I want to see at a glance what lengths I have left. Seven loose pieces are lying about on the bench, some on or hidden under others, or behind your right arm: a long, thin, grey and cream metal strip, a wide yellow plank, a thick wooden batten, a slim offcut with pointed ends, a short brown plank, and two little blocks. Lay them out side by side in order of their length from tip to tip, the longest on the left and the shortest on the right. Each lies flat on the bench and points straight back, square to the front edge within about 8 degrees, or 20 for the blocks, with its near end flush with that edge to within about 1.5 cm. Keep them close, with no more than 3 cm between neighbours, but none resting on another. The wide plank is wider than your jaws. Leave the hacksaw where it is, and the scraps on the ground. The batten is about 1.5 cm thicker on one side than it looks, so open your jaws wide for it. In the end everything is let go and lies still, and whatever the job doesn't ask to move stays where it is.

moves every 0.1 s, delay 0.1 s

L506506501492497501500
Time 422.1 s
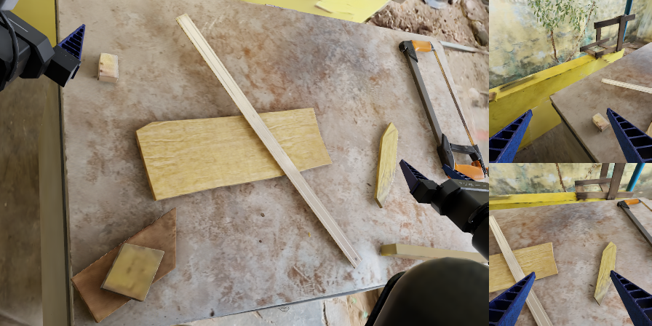C557 R650628321494556582600499508104e659632221 L493630350541527587590503457103e447636233

L512512503485493502495
L522513504480492504489
L525516504476491504490
L526516505475490505489
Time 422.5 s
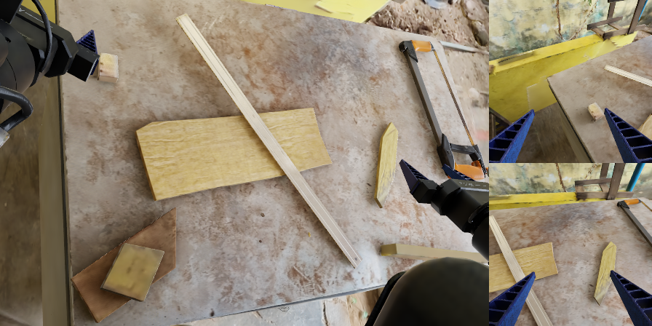C557 R650628321494556582600499508104e659632221 L498637350530550581595496468095e448633248

L525518506474489505492
L525517506474490505489
L525517506473490505492e533463563
L525519506473489504489e537463554
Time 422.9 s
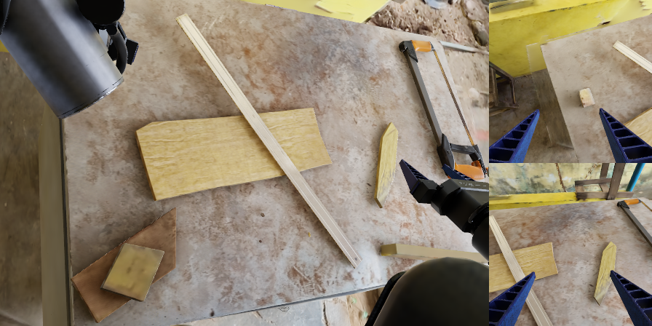C557 R650628321494556582600499508104e659632221 L510646352513582556599493488080e460622280

L520520506474488505492
L521526505476489504490
L519529506478490504494
L512536506484493503495e529486516
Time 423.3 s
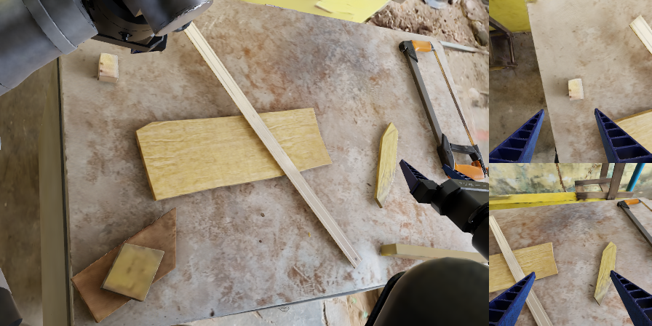C557 R650628321494556582600499508104e659632221 L518656354501597526600498505068e475612295

L507539506490496502500e518493508
L500525504495498501500
L500508501
hold
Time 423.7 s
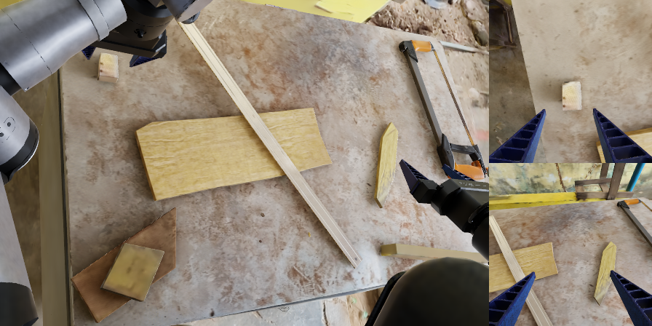C557 R650628321494556582600499508104e659632221 L519666356498599517600500509066e481610298

hold
hold
L501511502
L501524503500499500500
L499528502
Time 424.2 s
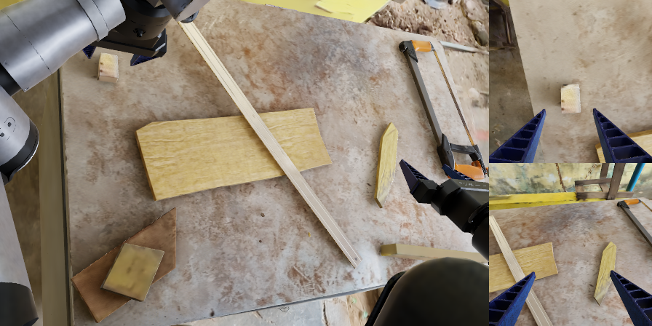C557 R650628321494556582600499508104e659632221 L519668357499598517600499509066e481610298

L499524502e499502499
L499513501500500500460e497496501
L498505500500500501460
L499500501501500501460
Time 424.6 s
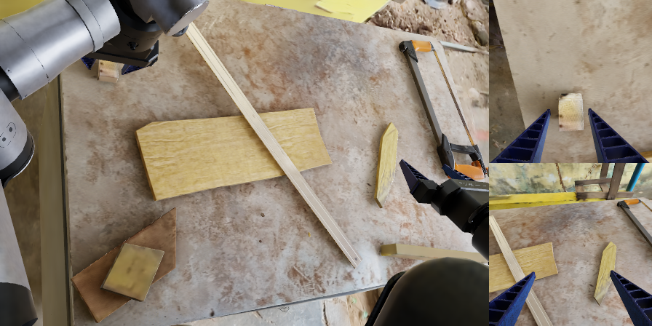C557 R650628321494556582600499508104e659632221 L519676357499599517600500510044e481612297

L500500500500500500466
L501501500500500500469
L500501500500500500469
L500500500500500500469
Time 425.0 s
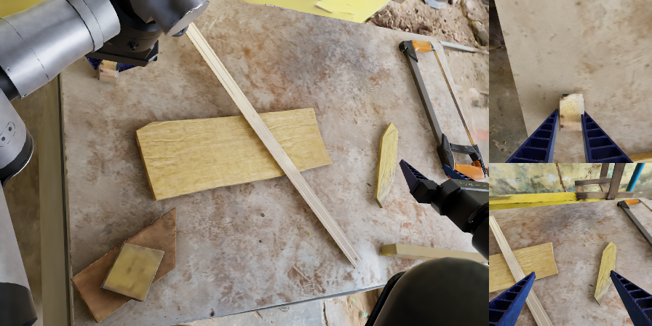C557 R650628321494556582600499508104e659632221 L519676357499599517600500510032e481611298

hold
L501486499
L502473498
L516466489501504500490
L530468478501507500490
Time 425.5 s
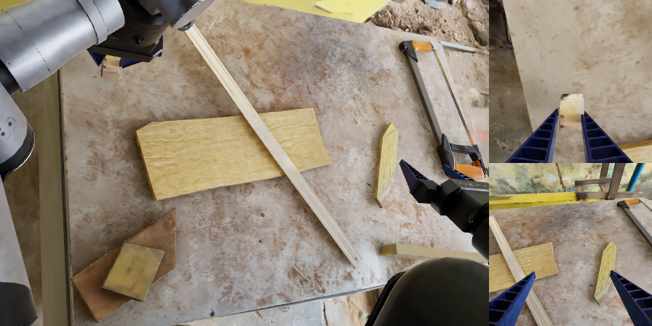C557 R650628321494556582600499508104e659632221 L520670356498599517600500509032e482609298

L542482469500511500490e504488505
L546494466500512499490e507490505
L543501465501512501490
L546501464500512500490
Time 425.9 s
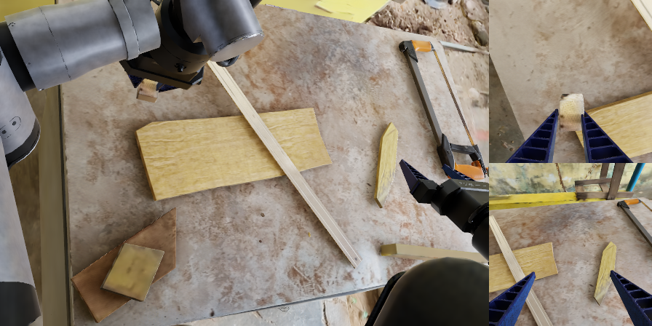C557 R650628321494556582600499508104e659632221 L536664344501599517600500496032e484606300

L547501463500512500490
L545500464500512500490e522491505
L537500470500510500490e519485506
L529500478501508501490
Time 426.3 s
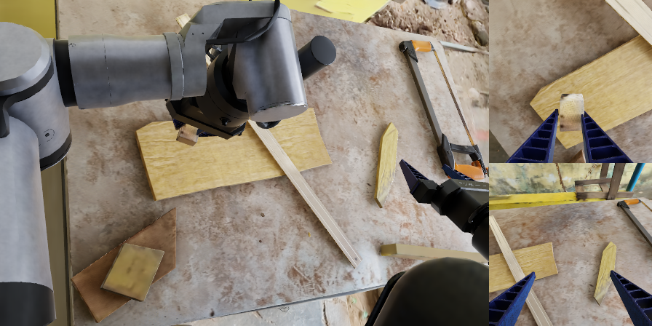C557 R650628321494556582600499508104e659632221 L555664329504599516598499480032e492606301

L516501487500505501490
L506500495
hold
hold
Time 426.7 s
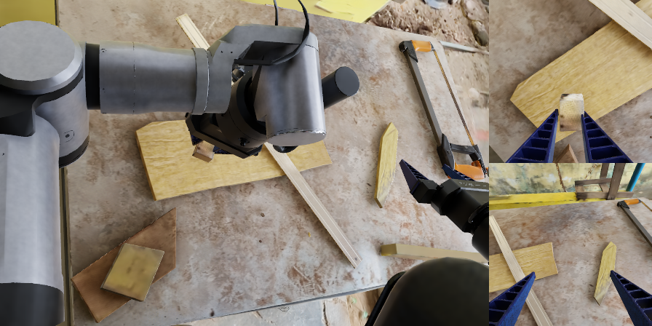C557 R650628321494556582600499508104e659632221 L560664324504599516597500474032e497605302

hold
L499510501
L499521501
L499522499
L501515498e497495501
L501507500500499500514e498489503
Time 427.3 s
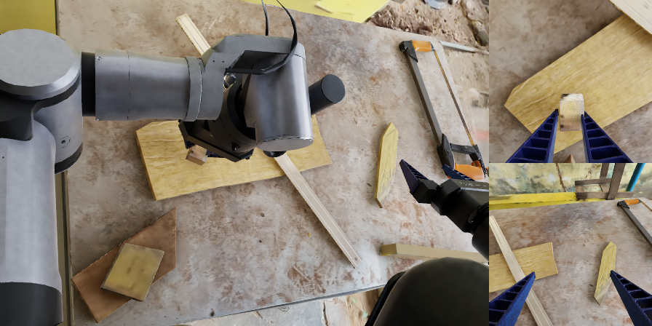C557 R650628321494556582600499508104e659632221 L561671324505599516597500474032e496606301

L499502502501499500509
L500500501501500500507
hold
hold
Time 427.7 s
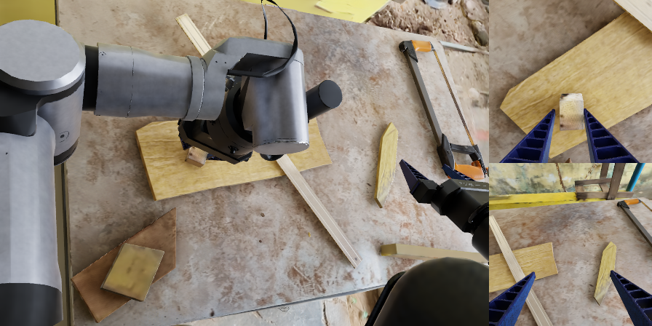C557 R650628321494556582600499508104e659632221 L560672324504599517597500475040e496603302

hold
L500486500
L500471500
L487474485499508500500
L472486468497517500500
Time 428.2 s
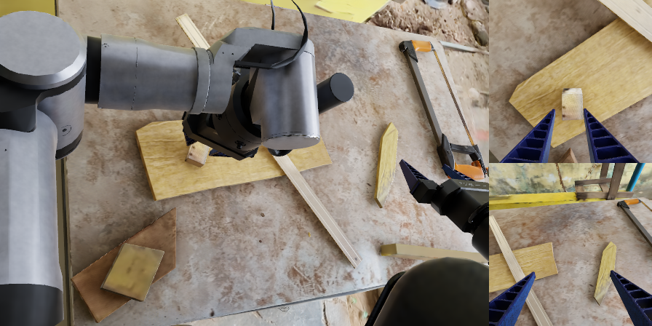C557 R650628321494556582600499508104e659632221 L559665323504599516596501473040e494601302

L461499457496521501495e455486495
L461504455497522501495e455485492
L465506462498520502500
L473506467497516502500
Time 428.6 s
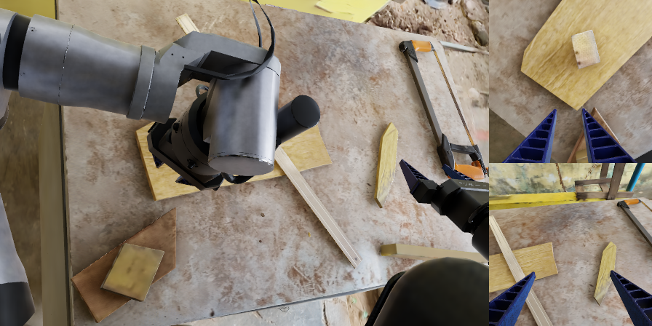C557 R650628321494556582600499508104e659632221 L544664308506599511585500447036e479596300

L486503482498508501500
L496501493
hold
hold
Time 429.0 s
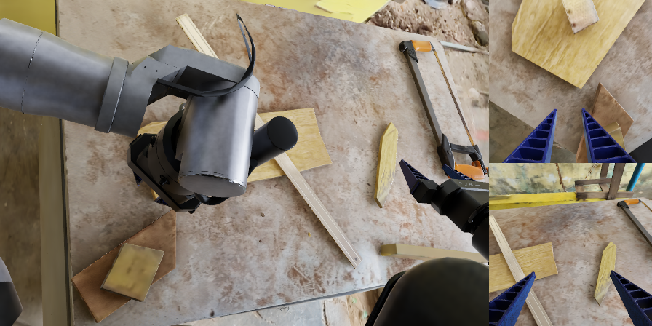C557 R650628321494556582600499508104e659632221 L539665302506599508579500438036e473597298

hold
L501514498
L502528497
L504530498
L507524501
L512513506
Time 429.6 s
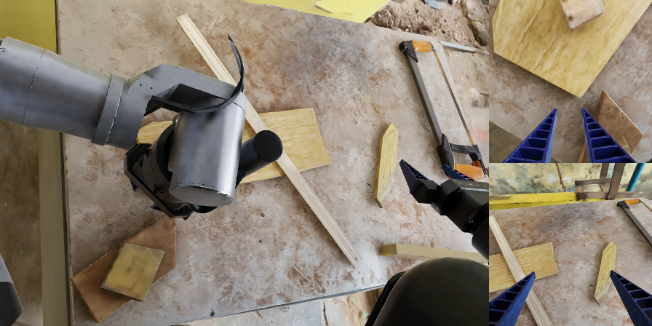C557 R650628321494556582600499508104e659632221 L541675302506599508579500438036e475601298

L514505508
L514500519501501499500
L512500526501502499500
L512500532502502499500
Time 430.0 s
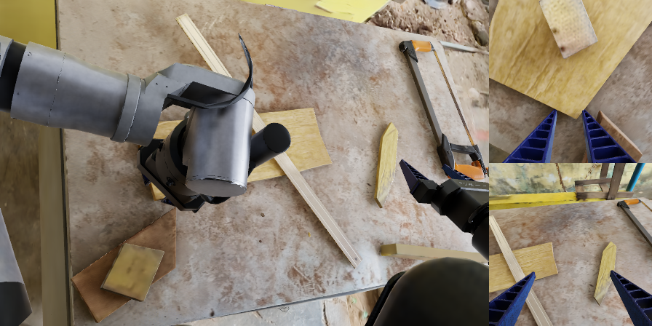C557 R650628321494556582600499508104e659632221 L545677307507599508578500437036e479602299

L513499534502502498500
L514499535502502498500
L514499535502502498500
L516499534502502498500
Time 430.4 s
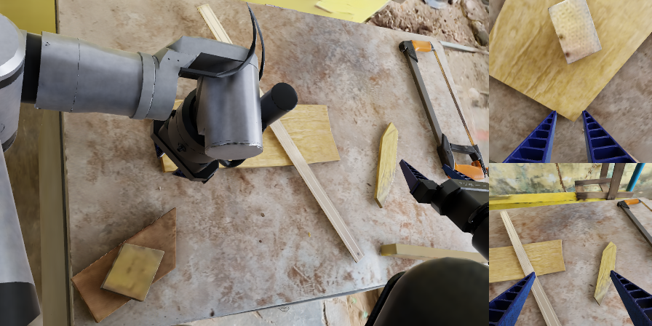C557 R650628321494556582600499508104e659632221 L551677322509599510574500433036e485602301

L516499534502502498500
L517499534502502498500
L517499534502502498500
L518499533502502498500
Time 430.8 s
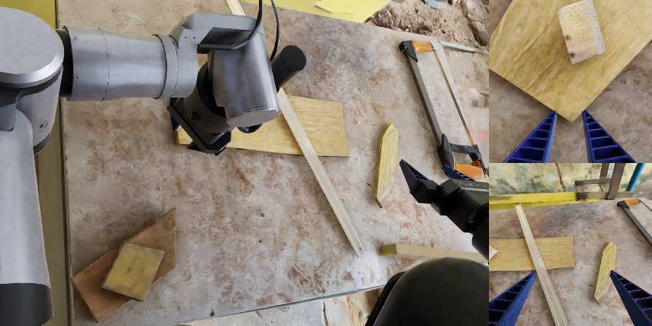C557 R650628321494556582600499508104e659632221 L557677335512598512571500430036e493602302

L518498533502502498500
L517498530502502498500
L516499527
L513499522501501498500
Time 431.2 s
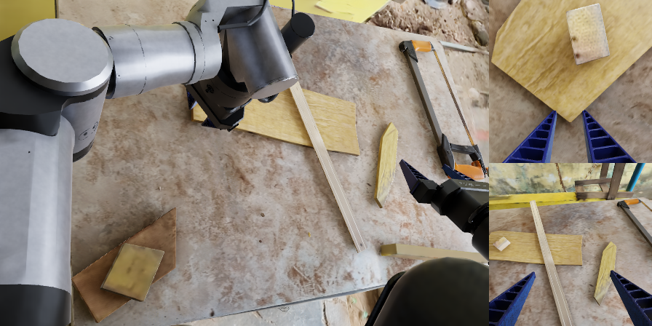C557 R650628321494556582600499508104e659632221 L564677347514598514569500427036e502601302

L512499519
L506499511
L504499503
hold
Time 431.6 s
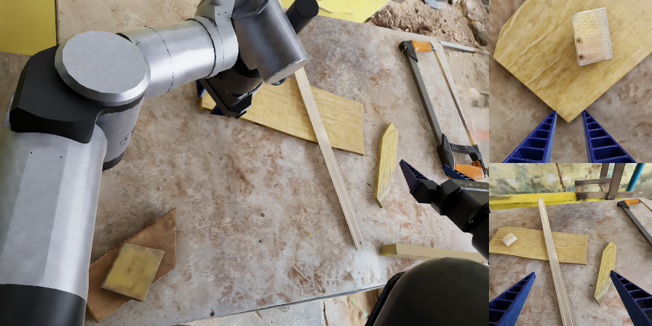C557 R650628321494556582600499508104e659631221 L567677352516598515568500427036e508601302

hold
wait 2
R494508510496497499493 L497486496
R487516519492495498493 L493473493
R480526529487492497484 L484458490502500499500
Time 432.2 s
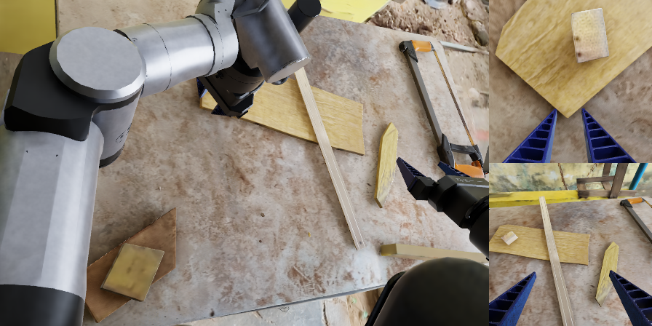C557 R648631325492561579599499511098e660629226 L565672351516598515569500427036e504598302

R476531535485490497488e505475544 L478452487503499499500
R475534539484490497481e499473549 L468459488505496498509
R475534539483490496487 L462469489507493496509
R476533537484491496483 L451481490509491495518
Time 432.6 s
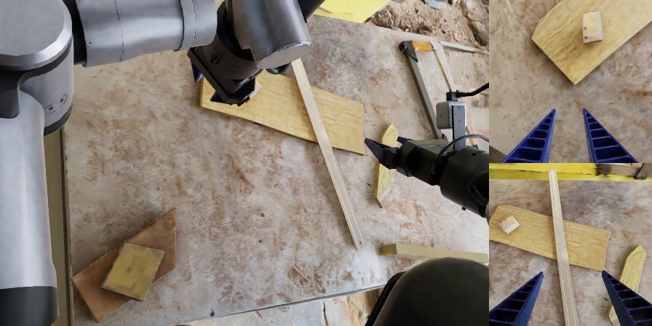C557 R639643338486575564597498524079e660622241 L556656347518596521573501432041e489592302

R477532535486492497489 L449486492511490494513e433502478
R481538532489494498490 L445489491512489494521e433502470
R483542531492496499495 L444488490512488493515
R489539523496499500500 L441487490512487493521
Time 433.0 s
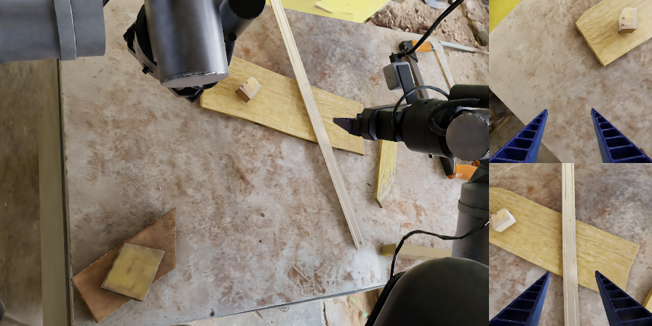C557 R630657352482586549594499535063e650616259 L534650345522589539584503446065e462590292

R492532518 L441488490512487493514
R497518509 L442488490512488494521
R498506502 L442489490512488494514
L450491491510489495516
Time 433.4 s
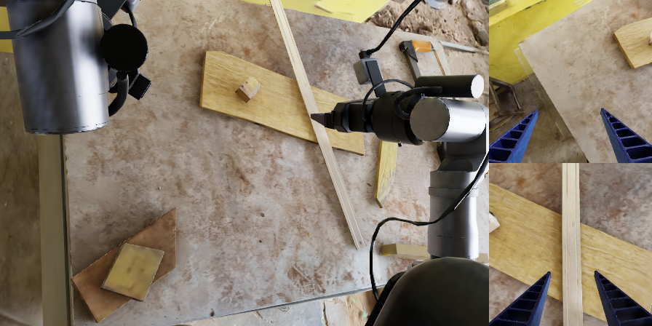C557 R628668357482587546594500535061e644617264 L510643343522577560593501464090e441579271

L458495490507491497510
L478499493503496498506
L491503495
L499502498
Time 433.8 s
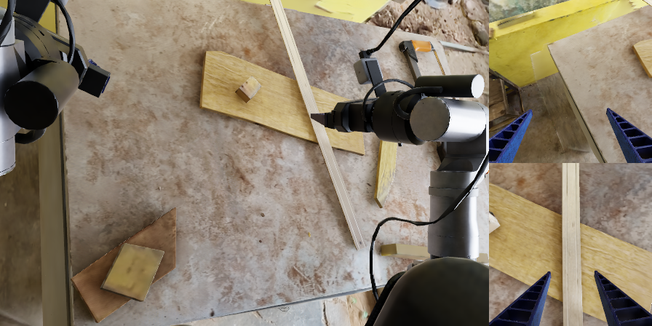C557 R628668358482587547594500535061e644617264 L497640340520570568596499473103e437563255

L499502499
L499502499
L499501499
hold
R500502502
R499504503
R498505502
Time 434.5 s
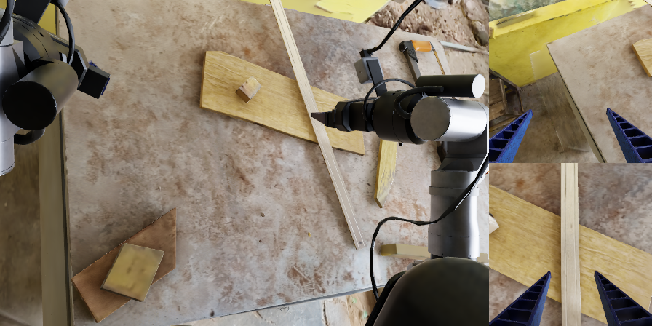C557 R628668359483586547594500535061e644617265 L497641340519571568596499473103e437563255

R496505502
R497505503
R497505503
R497506503
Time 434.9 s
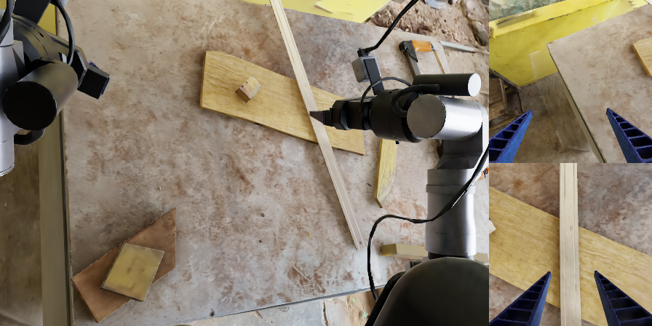C557 R628669360482586547594500535061e643617265 L497641340519571568596499473103e437563255

R496506503
R496506502
R497505501
R498506500
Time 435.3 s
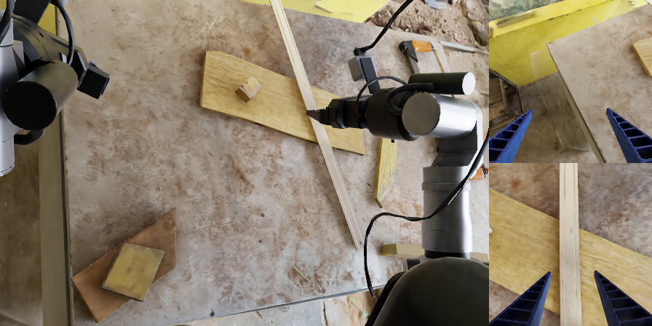C557 R627671361482586547594500535061e641617266 L497641340519571568596499473103e437563255

R498506500
R498507499
R498508498
R499508498
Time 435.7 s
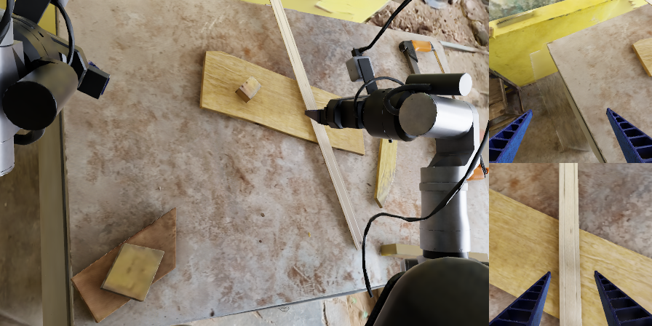C557 R627673361482586547594500535061e641618266 L497641340519571568596499473103e437563255

R498508499
R498508499
R498509498
R500500500500500500500
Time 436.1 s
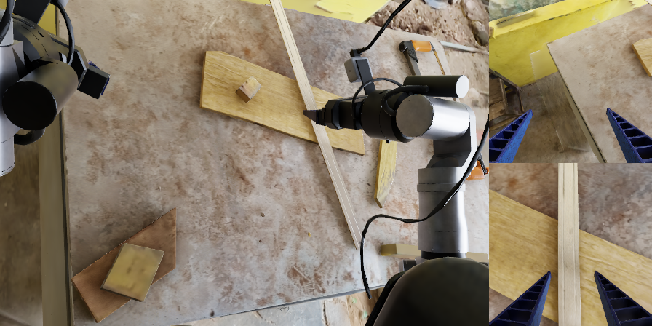C557 R627673362482586549594499535061e641618266 L497641340519571568596499473103e437563255

R500500500
hold
R499502499
R499502499
